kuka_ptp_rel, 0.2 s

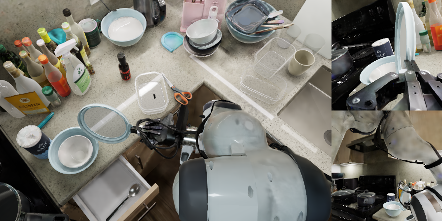R joints -33 18 -11 -142 101 91 41, 507 -135 180, 81 59 -2, 55 -77 -34, 3. Camera 173 30 1000, 34 -32 -88, -68 -73 0

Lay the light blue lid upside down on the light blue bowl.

PTP_REL {A1 1.87, A2 -1.71, A3 0.89, A4 -1.80, A5 2.63, A6 1.44, A7 -15.58}
GRIP(0.1)
